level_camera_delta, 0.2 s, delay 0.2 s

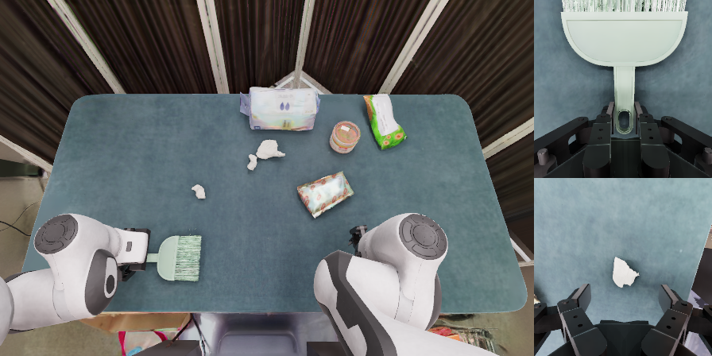R 233 742 81, 1 100 0, 15 0 -99, 75. L -343 806 95, 0 100 0, 1 0 -100, 20. Camera 833, 1 93 38, 100 -1 0

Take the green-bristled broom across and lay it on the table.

R500526500499500501499 L500500500500500500541
